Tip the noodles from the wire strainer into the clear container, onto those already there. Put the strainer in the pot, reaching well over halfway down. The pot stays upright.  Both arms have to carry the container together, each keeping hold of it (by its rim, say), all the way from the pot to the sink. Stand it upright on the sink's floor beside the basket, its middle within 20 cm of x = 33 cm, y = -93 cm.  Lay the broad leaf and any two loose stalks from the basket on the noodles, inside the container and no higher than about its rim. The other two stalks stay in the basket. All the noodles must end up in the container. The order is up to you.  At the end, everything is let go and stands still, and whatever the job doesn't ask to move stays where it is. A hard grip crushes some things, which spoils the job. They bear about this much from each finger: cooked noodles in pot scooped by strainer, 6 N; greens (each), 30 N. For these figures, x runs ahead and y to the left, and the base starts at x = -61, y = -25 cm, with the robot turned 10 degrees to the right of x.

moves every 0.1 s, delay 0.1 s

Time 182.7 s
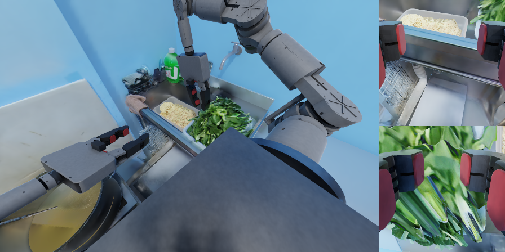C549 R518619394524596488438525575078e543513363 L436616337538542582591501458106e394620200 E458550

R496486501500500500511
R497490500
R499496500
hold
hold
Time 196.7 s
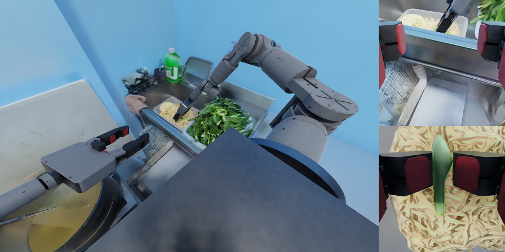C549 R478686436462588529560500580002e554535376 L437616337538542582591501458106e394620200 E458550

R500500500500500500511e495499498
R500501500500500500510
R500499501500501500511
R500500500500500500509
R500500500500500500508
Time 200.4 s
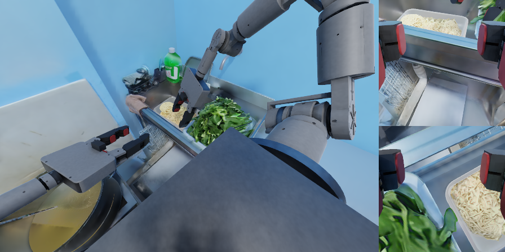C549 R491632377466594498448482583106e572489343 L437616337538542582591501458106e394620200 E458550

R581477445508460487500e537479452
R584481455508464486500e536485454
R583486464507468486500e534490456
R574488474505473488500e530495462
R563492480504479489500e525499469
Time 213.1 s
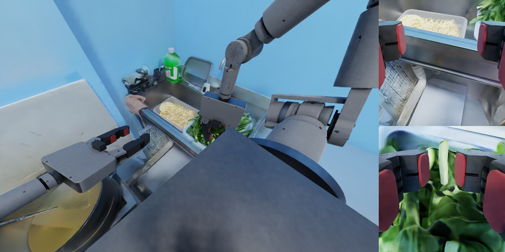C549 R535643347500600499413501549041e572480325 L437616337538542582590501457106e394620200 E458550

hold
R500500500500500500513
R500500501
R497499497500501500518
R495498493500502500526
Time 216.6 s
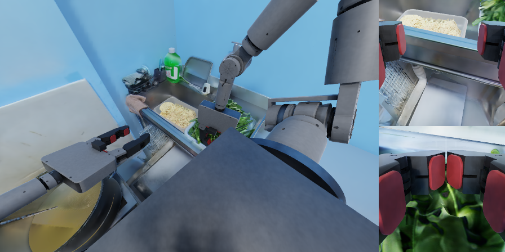C549 R532654345500600499416500553002e566484334 L437616337538542582590501457106e394620200 E458550

hold
hold
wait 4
R499498501
R497495502
R497490503
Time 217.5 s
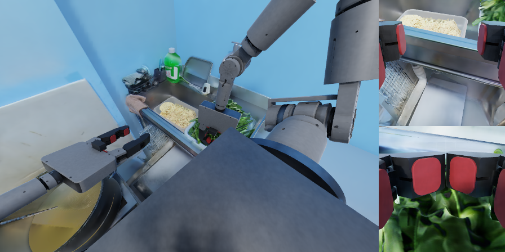C549 R533654345501600499415501553001e567484335 L437616337538542582590501457106e394620200 E458550

R498487502
R498486502
R499490501
R499490500500500500514
R500487500500500500509
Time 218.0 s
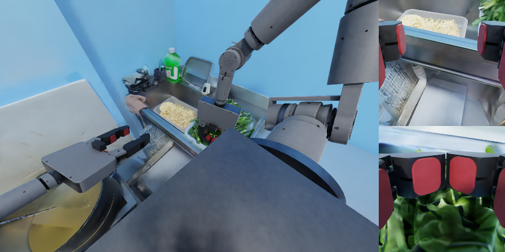C549 R532648346501600499416501554002e571482332 L437616337538542582590501457106e394620200 E458550

R500485500500500500508
R500486500
R500486500e513498497
R500492499e510500501
R501492500500500500540
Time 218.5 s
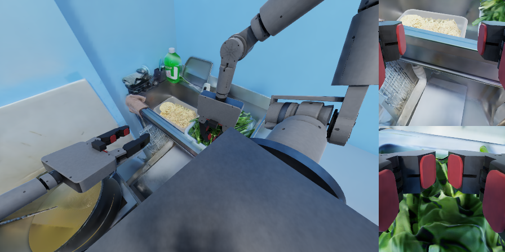C549 R532641346501600499416501554014e576481329 L437616337538542582590501457106e394620200 E458550

R502488502500500500540
R502486502500500500519
R502486501500500500515
R503486501
R502491501500499500513
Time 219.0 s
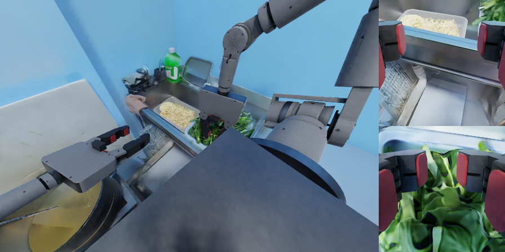C549 R533634347501600499416501554066e580480326 L437616337538542582590501457106e394620200 E458550

R503492501500500500540
R504489502500500500540
R505487502500500500519
R505489501
R502494501
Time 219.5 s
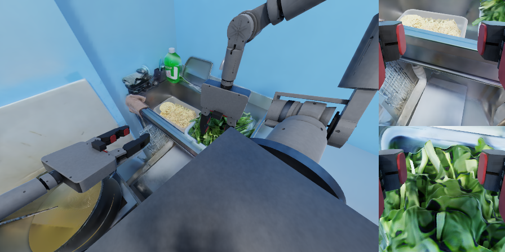C549 R535629347501600499416501554106e585480324 L437616337538542582590501457106e394620200 E458550

Re505501503
Re504501503
hold
hold
hold
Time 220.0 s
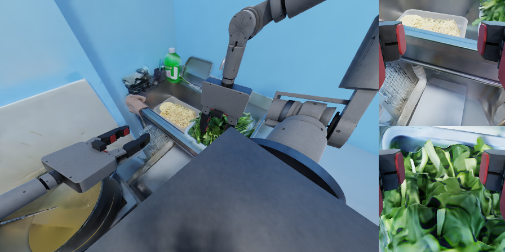C549 R535628348500600499416501554106e585480325 L437616337538542582590501457106e394620200 E458550

R496500504
R492500508
R490501509500501500500
R489501509
R490500509
R494500505
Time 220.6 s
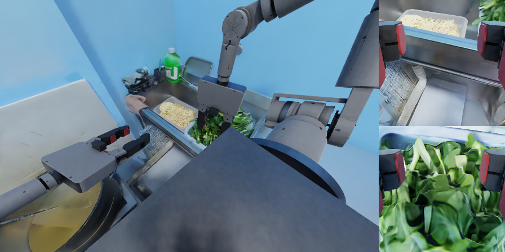C549 R530628353500600499416501555106e581480328 L437616337538542582590501457106e394620200 E458550

R494501505500501500500
R491501508
R490500509500501500500
R490500509
R490501509500501500500
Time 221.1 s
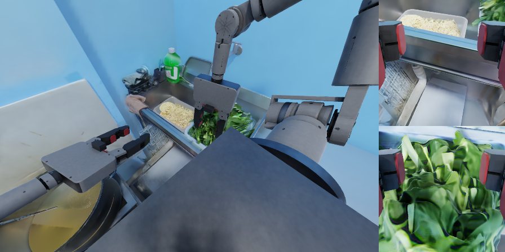C549 R526629357500600499417501556106e577481331 L437616337538542582590501457106e394620200 E458550

R490501509
R491500508500501500500
R491501508
R490501509500501500500
R490501509
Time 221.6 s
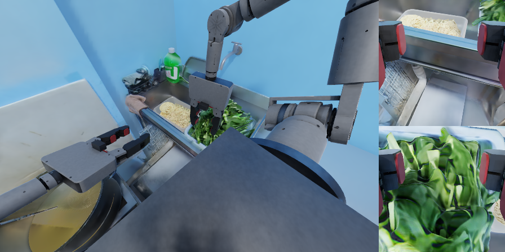C549 R520629362500600500418500558106e571482334 L437616337538542582590501457106e394620200 E458550

R490500509500502500500
R490500509
R489501509
R490501508
R491501508500501500500
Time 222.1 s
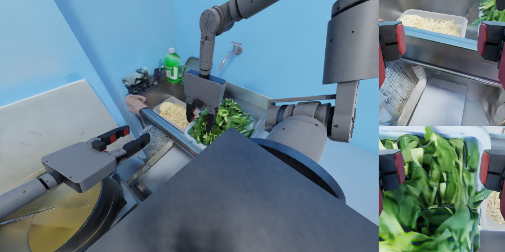C549 R515629367500600500419500559106e566484337 L437616337538542582590501457106e394620200 E458550

R491501508
R490501509500501500500
R490500509
R490500509500501500500
R490501509
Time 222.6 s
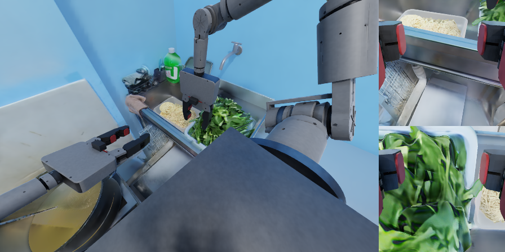C549 R510630372500600500421500561106e561487340 L437616337538542582590501457106e394620200 E458550

R491501508499501500500
R490501508
R490501508500501500500
R490501508
R490500509500502500500
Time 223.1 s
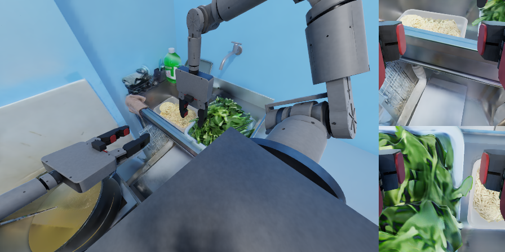C549 R504630377500600500421500562106e556490343 L437616337538542582590501457106e394620200 E458550

R490500509
R490501509
R491501508
R491503507500501500500
R491506508
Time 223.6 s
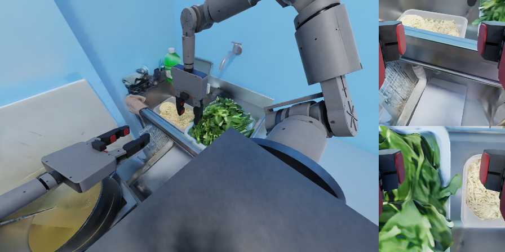C549 R499631382500600500423500564106e551493345 L437616337538542582590501457106e394620200 E458550

R491507508
R491508508500501500500
R491507508
R494505506
R497508503
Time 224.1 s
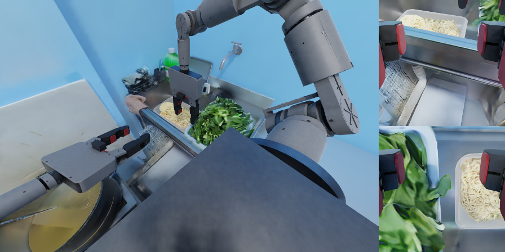C549 R495634386500600500424500565106e546497348 L437616337538542582590501457106e394620200 E458550

R498512502
R497513503
R497514503
R498510502
R499509501
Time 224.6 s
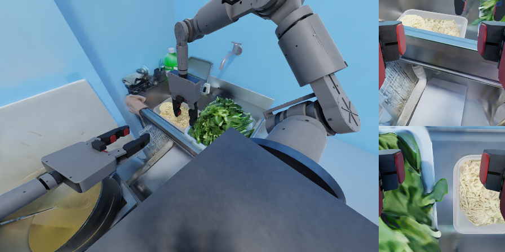C549 R494640387500600499424501564106e544500351 L437616337538542582590501457106e394620200 E458550

R499511501
R499511501
R499510501
R500509500
R500507500
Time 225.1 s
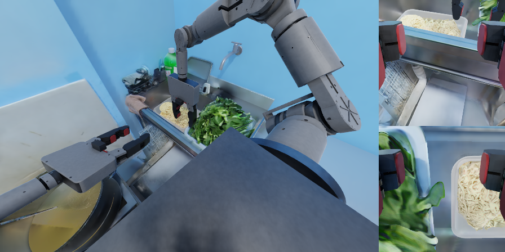C549 R493645388500600500424500564106e542503352 L437616337538542582590501457106e394620200 E458550

R500507500
R500507500
R500506500
R500505500
R500505499
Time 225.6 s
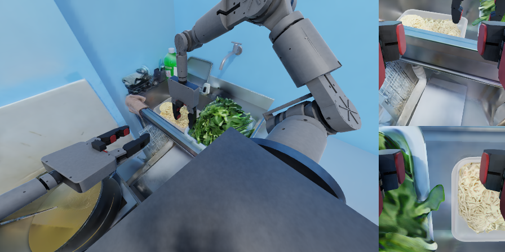C549 R493648388500600500423500564106e541504353 L437616337538542582590501457106e394620200 E458550

R500505500
R500504500
R500504500
R500503500
R500503500
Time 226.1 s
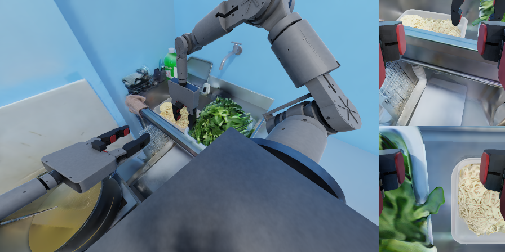C549 R493651388500600500423500564106e541505353 L437616337538542582590501457106e394620200 E458550

R500502500
R500502500
R500502500
R500503500
R500503500
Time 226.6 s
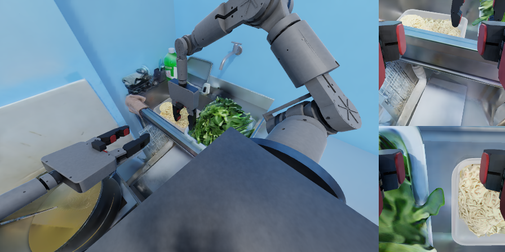C549 R492652388500600500423500564106e541505354 L437616337538542582590501457106e394620200 E458550

R500502500
R500502500
R500502500
R500503500
R500503500
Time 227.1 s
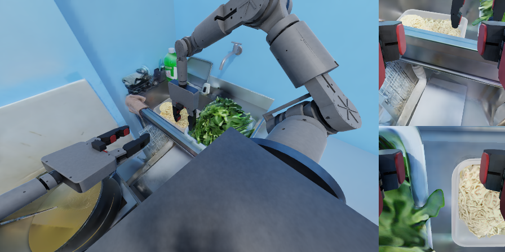C549 R492653388500600500423500564106e540506354 L437616337538542582590501457106e394620200 E458550

R500502500
hold
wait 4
R500503500
R500505501
R498505502
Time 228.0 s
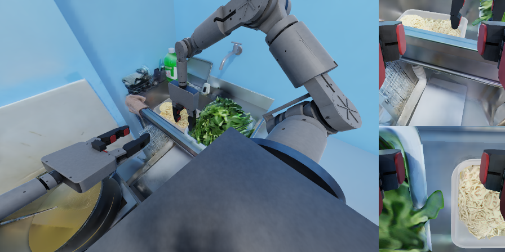C549 R492654388500600500423500564106e540506354 L437616337538542582590501457106e394620200 E458550

R500500500
R500500500
R502500498
R503498497
Re501498499
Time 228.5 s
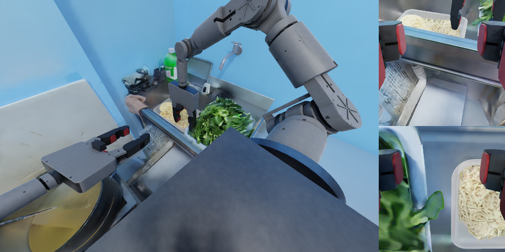C549 R493654387500600499423500564106e540507354 L437616337538542582590501457106e394620200 E458550

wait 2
R499499501
R499498502
R498499502
R496499502
R496500503
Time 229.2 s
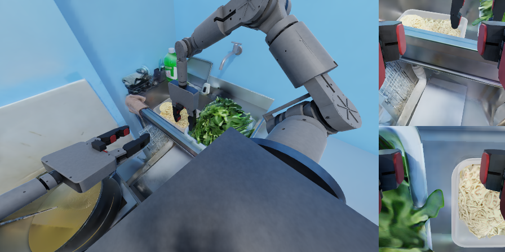C549 R492654388500600500424500564106e540507354 L437616337538542582590501457106e394620200 E458550

R496500503
R496500503
R497500502
R497500502
R497500502
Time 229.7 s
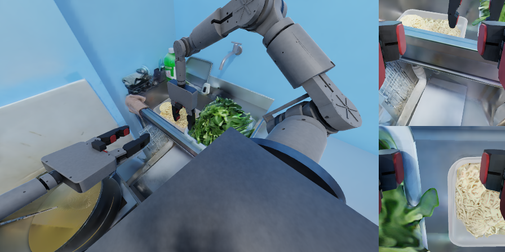C549 R491654390500600500424500565106e538508355 L437616337538542582590501457106e394620200 E458550

R497500502
R498500501
R498500501
R498500501
R498500501
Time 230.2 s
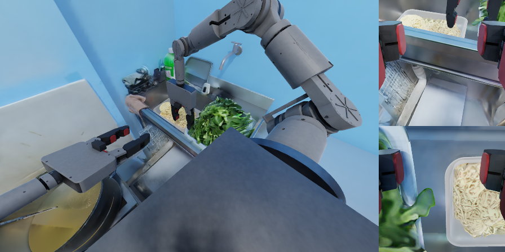C549 R489654391500600500424500565106e537510355 L437616337538542582590501457106e394620200 E458550

R498500501
R498500501
R498500501
R498500501
hold
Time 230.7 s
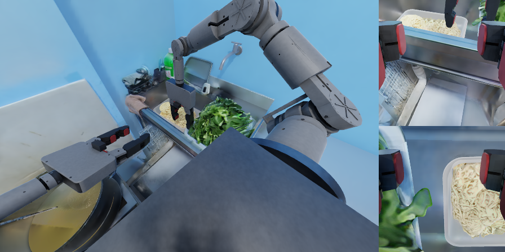C549 R489654392500600500424500565106e537510356 L437616337538542582590501457106e394620200 E458550

R499500501
R498500501
R498500501
R498500501
R498500502
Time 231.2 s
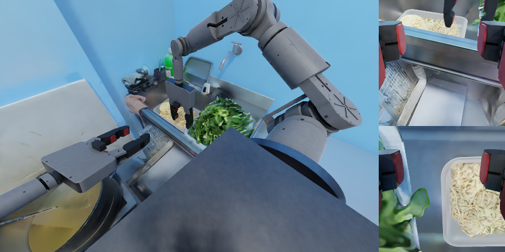C549 R488654393500600500424500565106e536511356 L437616337538542582590501457106e394620200 E458550

hold
hold
hold
hold
R500494499
R500488499
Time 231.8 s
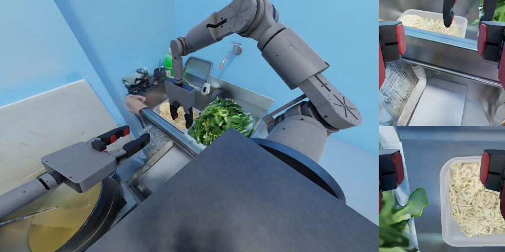C549 R488654393500600500424500565106e536511356 L437616337538542582590501457106e394620200 E458550

R500486499
R500486500
R501487499
R502486498
R502486498
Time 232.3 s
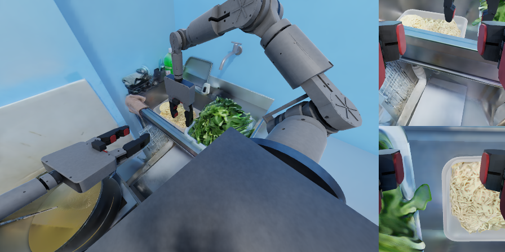C549 R487646392500600500424500565106e537508354 L437616337538542582590501457106e394620200 E458550

R501485498
R501490498
R503493496499501501500
R506492494498501501500
R507490493498500501500
